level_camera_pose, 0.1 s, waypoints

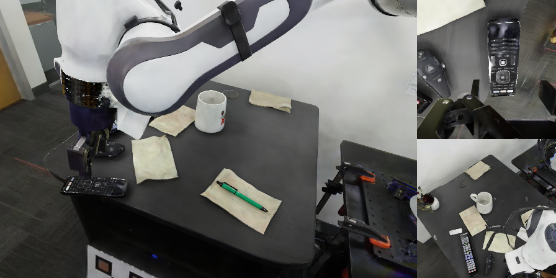R -208 384 371, -19 98 2, -7 1 -100, 72. Camera 481, 5 63 77, 100 -9 0
R448596343481598502493501400072

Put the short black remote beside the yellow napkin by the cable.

R446611342488599501496500400072
